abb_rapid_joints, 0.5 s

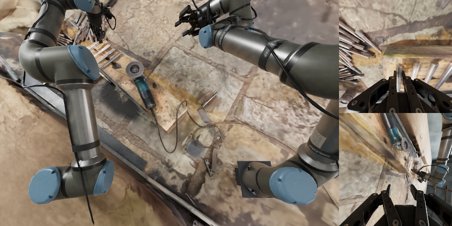R joints -65 -125 -82 -28 127 -133, 703 -57 342, 12 76 -64, 10 64 77, 60. L joints -83 -155 -30 -98 105 47, 821 453 162, -23 20 -95, -67 -74 0, 17. Camera 76 -5 873, 33 0 -94, 0 -100 0
T_ROB_R: MoveAbsJ [-64.6,-125.2,-82.1,-28.4,127.3,-133.0], vmax, fine, tool0;
T_ROB_R: g_MoveTo 60.4;
T_ROB_L: MoveAbsJ [-83.3,-154.8,-29.6,-97.9,104.9,47.3], vmax, fine, tool0;
T_ROB_L: g_MoveTo 17.5;

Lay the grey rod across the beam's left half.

T_ROB_R: g_MoveTo 60.5;
T_ROB_L: MoveAbsJ [-83.3,-155.2,-29.8,-97.5,104.9,47.3], vmax, fine, tool0;
T_ROB_L: g_MoveTo 0.2;
